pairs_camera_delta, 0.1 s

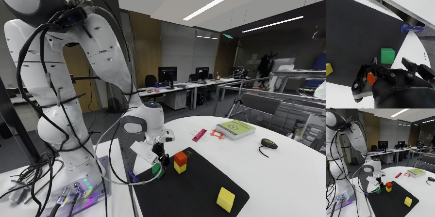R -29 296 548, 3 92 39, -76 -22 60, 87. Camera 540, -3 -93 -37

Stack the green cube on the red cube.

position x=+4 y=+17 z=+7 rotation rx=-1.1 ry=-0.6 rz=+0.1
